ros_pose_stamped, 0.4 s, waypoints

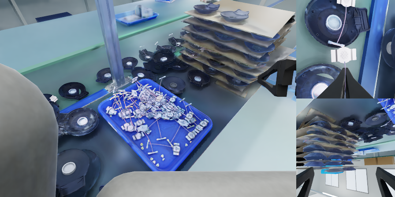R 324 -243 262, 77 4 -63, -3 100 4, 89. L 409 565 68, 18 -53 -83, -56 -75 36, 1. Base. Camera 64 60 466, 70 -1 -72, 0 -100 0
right_pose: {position: {x: 0.3236, y: -0.2435, z: 0.2619}, orientation: {x: -0.005, y: 0.903, z: 0.022, w: 0.428}}
right_gripper: {position: 0.0891}
left_pose: {position: {x: 0.4091, y: 0.5652, z: 0.0683}, orientation: {x: 0.919, y: -0.264, z: 0.166, w: 0.241}}
left_gripper: {position: 0.0008}
base: {forward: 0.0000, left: 0.0000, turn_left: 0.000}

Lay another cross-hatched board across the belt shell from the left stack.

left_pose: {position: {x: 0.4092, y: 0.5652, z: 0.0685}, orientation: {x: 0.919, y: -0.264, z: 0.166, w: 0.241}}
left_gripper: {position: 0.0004}
base: {forward: -0.0131, left: 0.0141, turn_left: 0.000}
